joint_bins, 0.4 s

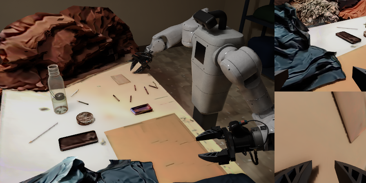R joints -4 43 -27 -126 -13 10 25, 248 -509 21, 62 -16 -77, 74 -20 64, 29. L joints 122 -78 -164 -124 -22 31 -81, 258 416 187, 90 -35 -28, -37 -93 -4, 90. Camera 631 957 789, -23 -82 -52, -96 27 0

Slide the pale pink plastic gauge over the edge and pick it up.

127 96 156 139 137 122 166 85 128 128 128 128 128 128 128 255
